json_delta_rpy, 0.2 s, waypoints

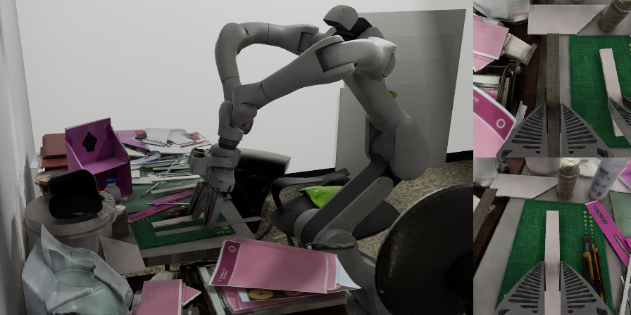R 549 36 44, 47 4 -88, 9 -100 0, 27. L 541 186 83, 24 0 -97, 0 -100 0, 24. Camera 973 1628 836, -32 -88 -34, -94 34 0

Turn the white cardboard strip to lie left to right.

{"right": {"position": {"x": 3.0, "y": 3.3, "z": 10.7}, "rotation": {"roll": 0.0, "pitch": 0.0, "yaw": 17.5}, "grip": 0.16}, "left": {"position": {"x": 0.2, "y": 0.1, "z": 0.1}, "grip": 0.14}}
